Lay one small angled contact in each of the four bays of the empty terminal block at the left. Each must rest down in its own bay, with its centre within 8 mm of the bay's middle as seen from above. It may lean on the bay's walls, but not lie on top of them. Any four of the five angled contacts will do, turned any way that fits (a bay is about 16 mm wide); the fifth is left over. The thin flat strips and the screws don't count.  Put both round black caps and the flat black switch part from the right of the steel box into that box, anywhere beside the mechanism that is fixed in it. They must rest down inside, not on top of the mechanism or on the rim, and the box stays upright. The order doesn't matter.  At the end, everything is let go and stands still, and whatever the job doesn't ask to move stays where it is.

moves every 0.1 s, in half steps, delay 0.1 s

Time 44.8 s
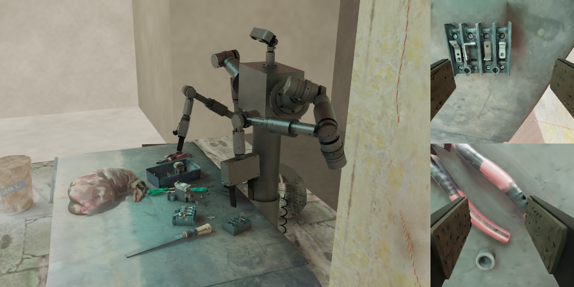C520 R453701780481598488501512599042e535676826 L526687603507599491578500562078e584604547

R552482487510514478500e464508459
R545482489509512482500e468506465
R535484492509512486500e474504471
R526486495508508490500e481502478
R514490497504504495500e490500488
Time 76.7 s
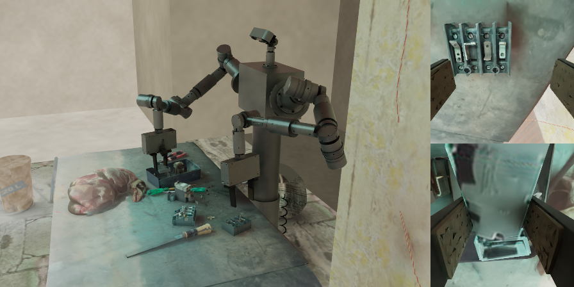C520 R438691694500600500417500444040e461648776 L526687603507599491578500562078e584603547

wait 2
R500508500
R500518500
R501522503
R501522503
R499522502e520514497
R499522502e523516496
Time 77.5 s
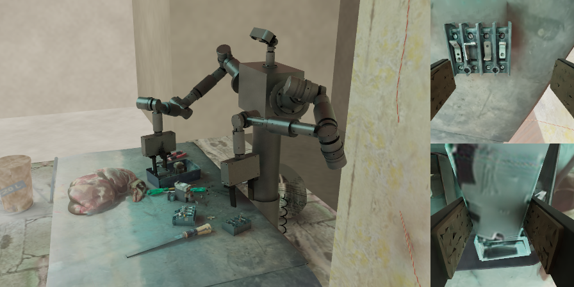C520 R437695694500600500417500444040e462649777 L526687603507599491578500562078e584603547

R502524501
R502524501
R500524500
R500526500
R500526500
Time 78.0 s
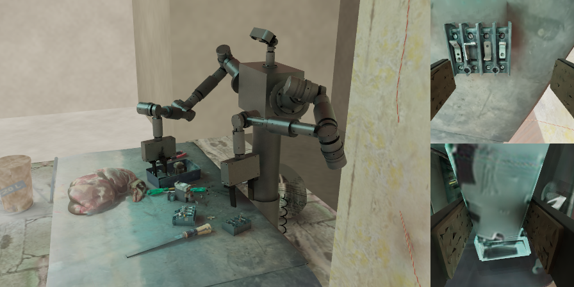C520 R437701694500600500417500445040e465652777 L526687603507599491578500562078e584603547

R502526501e520512497
R500520500e521512495
R503518499
R502514501
R500508500
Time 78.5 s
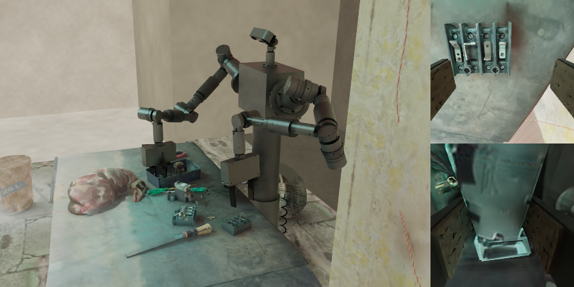C520 R437707695500600500417500445040e468654777 L526687603507599491578500562078e584603547

R500504500500500500514
R500502500500500500508
hold
hold
hold
